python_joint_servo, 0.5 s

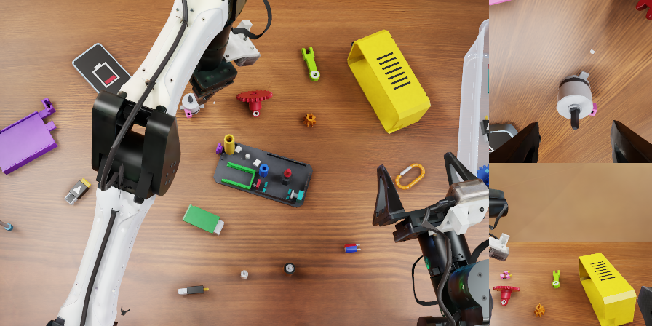R joints 2 1 0 1 -10 4, 242 -212 202, 98 20 0, 20 -98 -9, 95. L joints -24 151 146 -96 -9 33, 431 102 64, -12 22 -97, -84 -54 -2, 45. Camera 19 35 906, 31 -2 -95, -1 -100 1
right.servo_j([0.032, 0.017, 0.007, 0.019, -0.176, 0.072])
right.gripper.move(0.095)
left.servo_j([-0.414, 2.640, 2.549, -1.668, -0.164, 0.583])
left.gripper.move(0.045)

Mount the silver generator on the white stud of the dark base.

left.servo_j([-0.408, 2.601, 2.430, -1.595, -0.161, 0.578])
left.gripper.move(0.046)
